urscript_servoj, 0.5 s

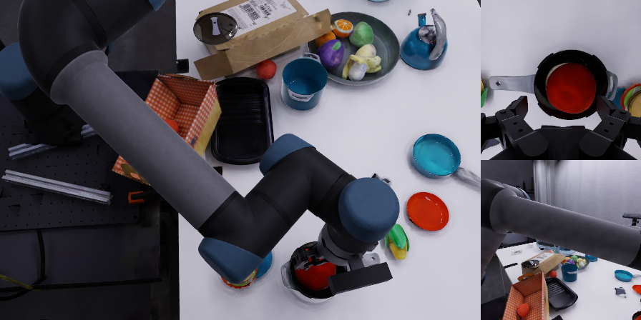R joints -225 -50 65 -105 -90 35, 621 -437 128, -1 1 -100, -99 -17 1, 85. Camera 450 -618 926, 2 45 -89, 100 -6 -1
servoj([-3.9319, -0.8767, 1.1431, -1.8277, -1.5723, 0.6077])
rq_move(1)

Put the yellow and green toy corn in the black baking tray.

servoj([-3.9071, -0.8635, 1.0409, -1.7445, -1.5721, 0.6345])
